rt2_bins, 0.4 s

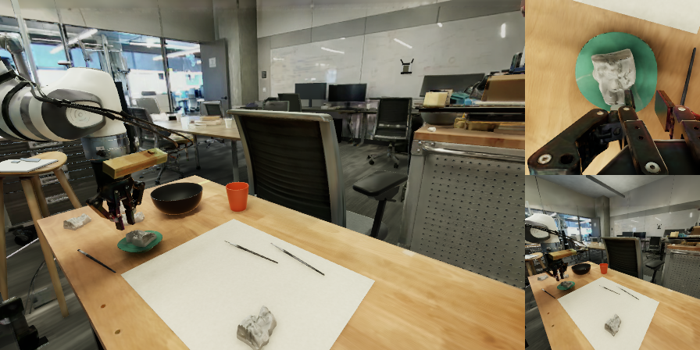R 434 169 86, 3 0 -100, -97 -26 -3, 22. Camera 240 -468 387, 70 64 -31, 67 -74 -2

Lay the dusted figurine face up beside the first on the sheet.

0 140 126 132 129 128 134 53
